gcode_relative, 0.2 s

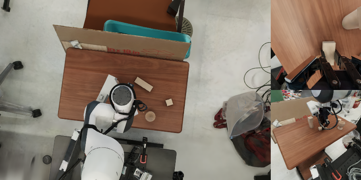R 560 12 17, 0 0 -100, 96 -27 0, 28. Camera 546 -41 1333, 4 1 -100, 17 -99 0

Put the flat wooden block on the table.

G91 G1 X-0.1 Y-0.4 Z0.2 A0.0 B0.0 C0.0 S0.0
